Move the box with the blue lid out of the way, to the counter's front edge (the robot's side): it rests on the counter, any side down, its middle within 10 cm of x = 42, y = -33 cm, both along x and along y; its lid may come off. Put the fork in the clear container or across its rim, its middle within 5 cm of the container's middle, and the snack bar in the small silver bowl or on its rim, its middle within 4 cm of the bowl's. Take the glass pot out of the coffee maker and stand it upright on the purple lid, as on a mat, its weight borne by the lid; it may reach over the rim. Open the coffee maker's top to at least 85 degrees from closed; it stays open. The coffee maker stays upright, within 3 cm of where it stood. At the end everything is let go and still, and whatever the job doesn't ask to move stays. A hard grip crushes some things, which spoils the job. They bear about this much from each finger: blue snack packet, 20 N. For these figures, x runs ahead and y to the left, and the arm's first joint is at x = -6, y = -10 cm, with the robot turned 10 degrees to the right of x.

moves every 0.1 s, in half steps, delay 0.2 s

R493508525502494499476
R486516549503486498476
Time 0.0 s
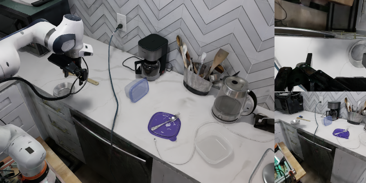C545 R423702471482598497416486552083e366637375

R472532593508474497480
R463544628509464496490
R456552653512458496500
R455552666513456498500
R455550673513454501500
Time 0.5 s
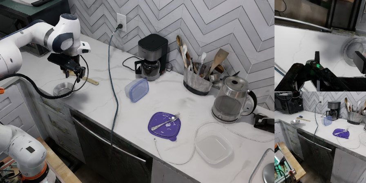C545 R418708485487599498408488538059e370636381

R458548674513454501500
R457548676513454501500
R459548678514454500500
R459548678513452498500
R460548677512452496500
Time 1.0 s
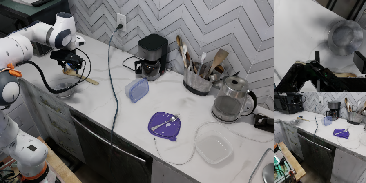C545 R409719514488599503401488510059e378636398

R463550677513452494500
R464550679513452494500
R465550681513452494500
R464550682513452494500
R463550684514452495500
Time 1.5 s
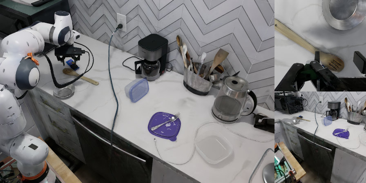C545 R400729542490599507402491480059e386642420

R463552684514452495500
R465550681514454495500
R467548677514456495500
R474538648512464496500
R482528617508472497500
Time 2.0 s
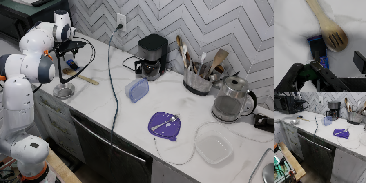C545 R392738568490599511411496455059e390655440

R494514575503484498500
R503500542500490497500
R506490523
R507486510
R505486507
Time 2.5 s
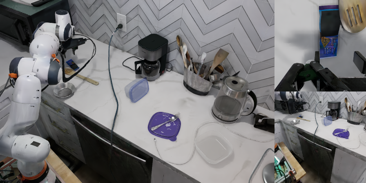C545 R388744585489598515418499443059e391669454

R504490502
R502496503
hold
hold
hold
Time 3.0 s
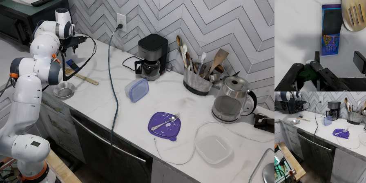C545 R389742586490599514419500442059e391671455

hold
hold
R499496498
R499496498
R500498497
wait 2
R500526497495500496500
R501552494491500494500
R500588497489502491500
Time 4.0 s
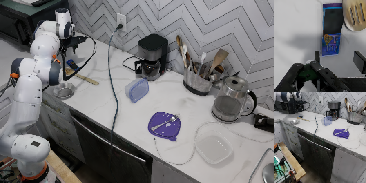C545 R389743586490599514419500442059e391672456

R501614504489502491500
R503608508493504493500
R502588513498504497500
R504558517502506499500
R505534518504506499500
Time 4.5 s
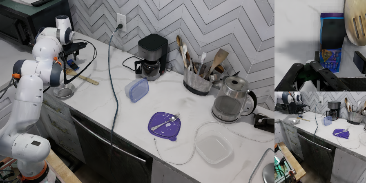C545 R388758584494600505420498440059e390677459

R505514518506506498500
R504506517506506498500
R503502515506506498500
R503502515506504498500
R503502515506504498500
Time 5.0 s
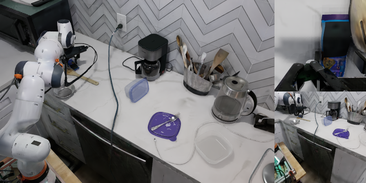C545 R389764584494600504420498440059e390680461

R503502515506504498500
R502504510503504498500
R502506506
R500504503
hold
hold
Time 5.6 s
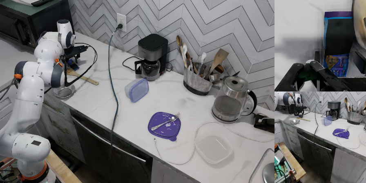C545 R389764585495600507419500442059e390680461

hold
hold
R501500502500500500483
R500500500500500500483
R500502500500500500486
hold
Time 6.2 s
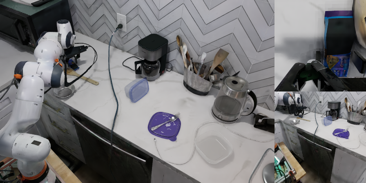C545 R389764586495600507419500442051e390680461

hold
hold
R508500504
R515498511
R518488512
R518478512
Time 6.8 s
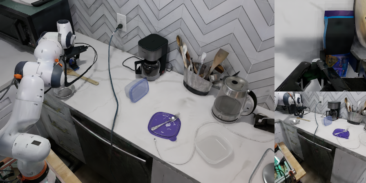C545 R390764586495600507418500442043e390681461

R512452504
R506428498
R502424496
R497428492
R496452491
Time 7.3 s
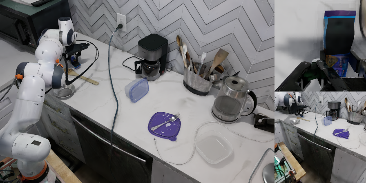C545 R392757589496600509417501444043e390683462

R496472488497496502500
R497486485497496502500
R497492485494496502500
R497492485494496502500
R497492485494496502500
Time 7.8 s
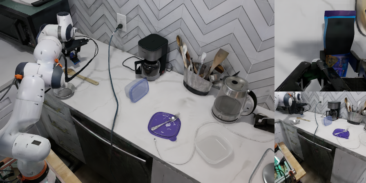C545 R392752590496599509417502444043e389683462

R498492490
R497494492
R497494495
R495496496
R494498499
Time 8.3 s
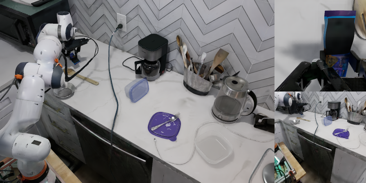C545 R393752588496600507418501442043e389683462

R494498499
R497498500
hold
hold
hold
hold
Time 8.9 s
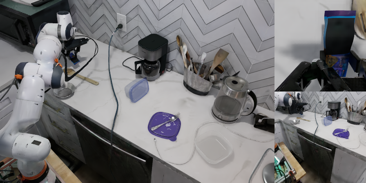C545 R392751588495600507418500442043e389682462

hold
R501500480
R501500463
R499498435
R498496413
R496496386
R495496364
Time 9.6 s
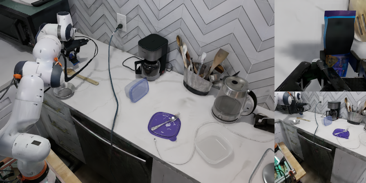C545 R392751585495600506418499442043e390678459

R495496340
R495498325
R495498311
R494498304
R494498299505500497500
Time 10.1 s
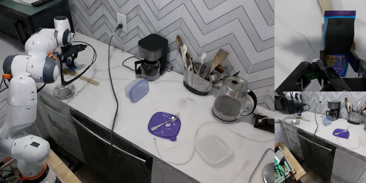C545 R390750563493600505418497442042e390656442

R495498301507500495500
R497498304507500495500
R498498309508500494500
R500516344508500494500
R502536377508500494500
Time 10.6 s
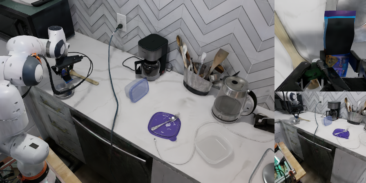C545 R389749535492600503419496442042e385642421

R504546422508500494500
R506552457507500495500
R507538483508500497500
R507522495508500497500
R504510502508500497500
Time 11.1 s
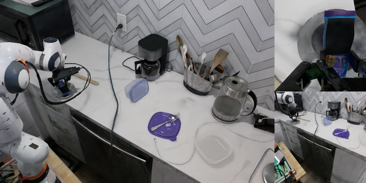C545 R388756516494600504419497442043e379637407

R503504505506500498500
R503502505506500498500
R503502505506500498500
R502504503
hold
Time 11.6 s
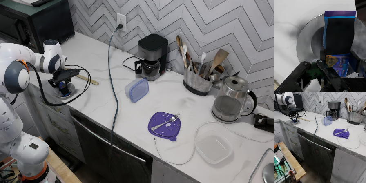C545 R388757516494600506418498442043e379637407

hold
hold
hold
hold
hold
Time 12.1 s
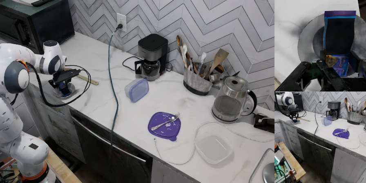C545 R389757516495600507418500442042e379637406

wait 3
R500498500500500500515
R500498500500500500515
R500498500500500500512
hold
R500478500
R500458500
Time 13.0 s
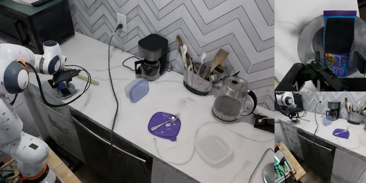C545 R389757517495600507418500442058e378636405

R503416498
R505382497
R532360497496512498526
R557352497495522496526
R600382496493538493522
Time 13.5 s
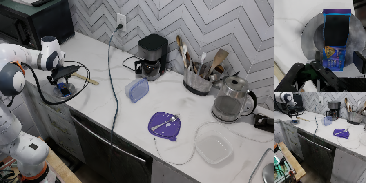C545 R389747517495600509418501442059e377636401

R633416498491550491513
R658454499489560488500
R670480503486564488500
R673492506485566486500
R674496512485568486500
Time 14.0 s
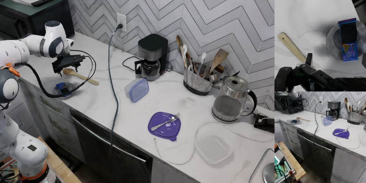C545 R408727515501600509407504464083e376635396

R676496514486568488500
R677496515486568488500
R678494514486568488500
R681494515485570486500
R681494515485570486500
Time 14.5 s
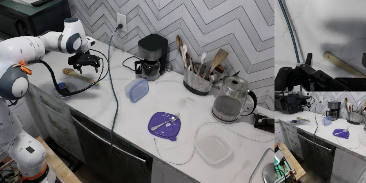C545 R441725514511599502401511507083e384637405

R682496516485570486500
R682498516485570486500
R685498517485570486500
R680500516487568485500
R672502516487566485500
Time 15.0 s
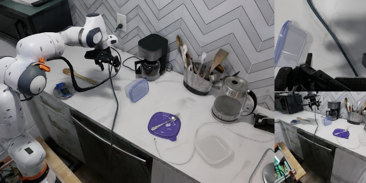C545 R471722514516598492413518545083e397642417

R641504516486554488500
R611506515488542489500
R574508514489528491500
R546506509490518492500
R528506505490512492500
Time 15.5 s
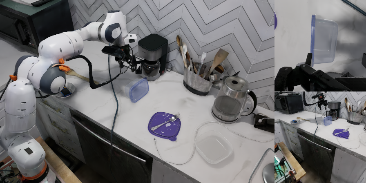C545 R492721514517597485429522566083e408651427

R520504501491510494500
R516504499491508494500
R515506497489508495500
R513508501491506494500
R511506505495504496500
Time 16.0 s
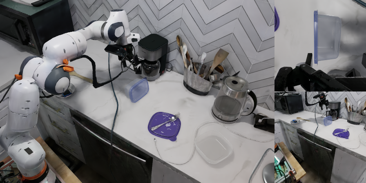C545 R495721515517597483432524569083e411654430

R506504505
hold
R500494497
R499494496
R498496497
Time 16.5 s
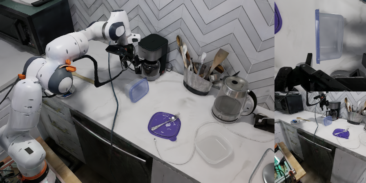C545 R497723516519596480434527570083e412657433

R497498495
R495500496
R495500496
R495500496
R495500496
R495500496
R498524490
R502546482500496500500
R508580477
R518606473502494499500
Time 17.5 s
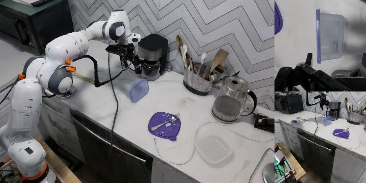C545 R497724515518596479434528570083e412657433

R520606473502494499500
R522596475
R521576481
R519564489505496497500
R518552495505496497500
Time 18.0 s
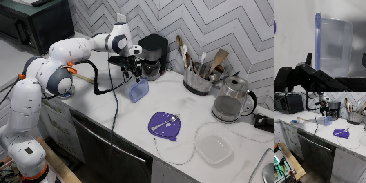C545 R499740510518596478433528569083e413656432

R519548496505498497500
R517532500
R515522504
R515512507
R514508510
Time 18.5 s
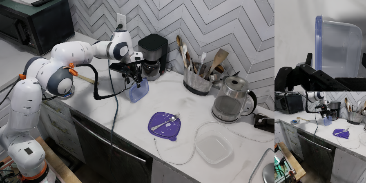C545 R500748508518596478432528568083e413656431

R514508510
R514508510
R512508506
R508508504
R505506504
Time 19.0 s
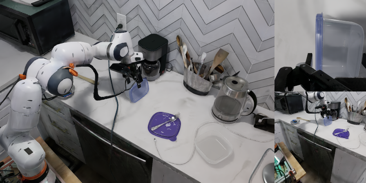C545 R501748508519596480432528568083e414656431

R501504504
hold
hold
hold
hold
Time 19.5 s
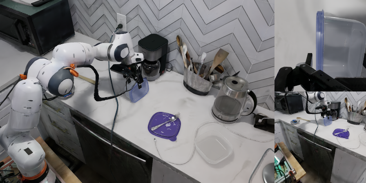C545 R502750509519596480432528568083e414657431

hold
hold
R502498499500500500460
R500498500500500500460
R500498500500500500460
R500500500500500500460
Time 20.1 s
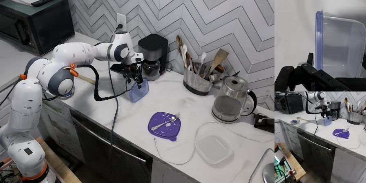C545 R502749509520596481433528568074e414657431

R500486500500500500460
R500472500500500500460
R500436493
R496406483
R486402442
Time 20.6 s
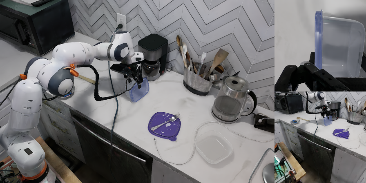C545 R502748509520596481433528569074e414656431

R477412404
R467442359496496505490
R458470325496496505490
R451490305496496505490
R448498300
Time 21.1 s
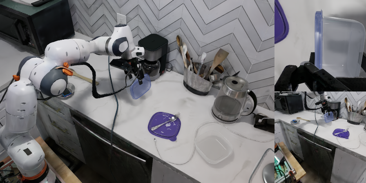C545 R503734497521596480434529569074e408649422

R445506307
R444510312
R449538350503494500490
R454564386503494500490
R465578432503494500490
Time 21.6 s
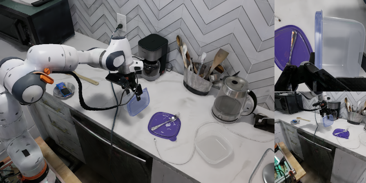C545 R499735467519596478434529569074e398639407

R475580464503494500490
R483562483
R490544490
R497524492
R500512493
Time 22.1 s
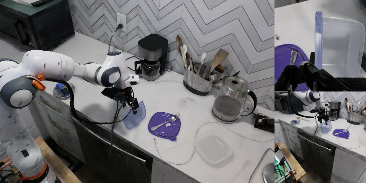C545 R494747457519596480432528568074e394637402

R501504492
R501502492
R501502492
R500502493
R498500494
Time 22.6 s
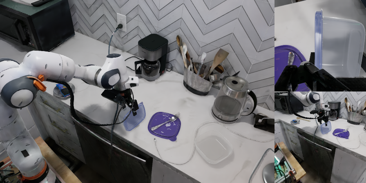C545 R494749457520596480432528568074e395637402

R496500498
R496498501
R496496501
R496496501
R496496501
R497498500
hold
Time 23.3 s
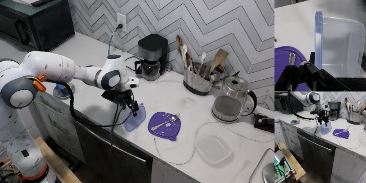C545 R494749456520596480432528568074e395637402

hold
hold
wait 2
R500500500500500500514
R500500500500500500510
R500498500500500500510
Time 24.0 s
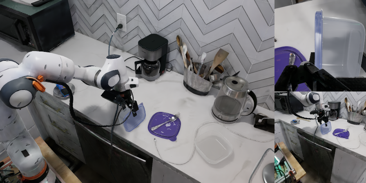C545 R494749456520596480432528568074e394637401

R500498500500500500505
R495476506
R490454510
R484424516
R478400518
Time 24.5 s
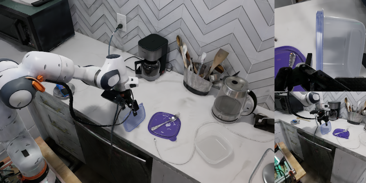C545 R494748456521596481432528568083e393637400

R488384521499504506460
R498380521503506508460
R540410516506510513460
R581442507511512516460
R624478499515516521468
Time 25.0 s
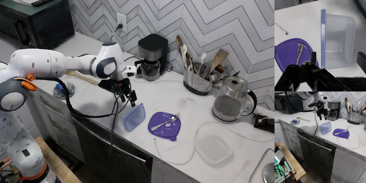C545 R493730458522596481434529569065e389636398

R656502493516518523478
R675516495516518526488
R682522502516518526500
R677520508516518523500
R668518514516516523500
